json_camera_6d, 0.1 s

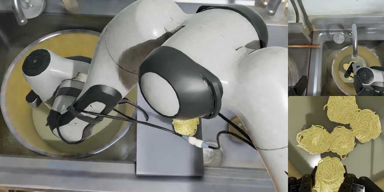R -178 76 1173, 14 42 90, 59 -77 26, 49. L -359 -152 674, 1 -9 100, 100 6 -1, 90. Camera 950, 0 -38 -92
{"right": {"position": [-0.178, 0.076, 1.173], "rotation": [-0.798, -0.487, 0.354, 0.585, -0.767, 0.265], "gripper": 0.049}, "left": {"position": [-0.359, -0.152, 0.674], "rotation": [0.060, -0.994, -0.089, 0.998, 0.061, -0.007], "gripper": 0.090}}

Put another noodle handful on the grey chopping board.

{"right": {"position": [-0.156, 0.064, 1.103], "rotation": [-0.742, -0.540, 0.396, 0.653, -0.718, 0.244], "gripper": 0.010}, "left": {"position": [-0.359, -0.152, 0.674], "rotation": [0.060, -0.994, -0.090, 0.998, 0.061, -0.007], "gripper": 0.090}}
